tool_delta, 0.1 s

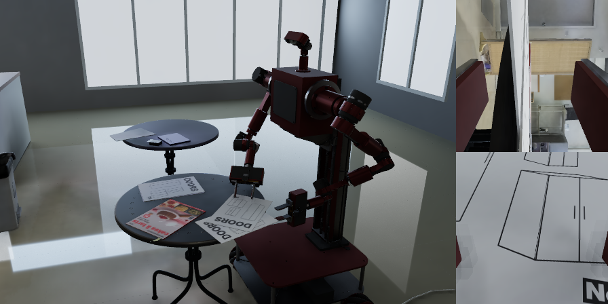R 73 845 1722, -17 59 -79, -98 1 22, 75. L 219 862 1571, -86 0 -52, 0 -100 1, 45. Camera 873, 0 34 94, 100 0 0

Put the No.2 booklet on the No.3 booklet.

R491500507500499501499 L500493529500500499486
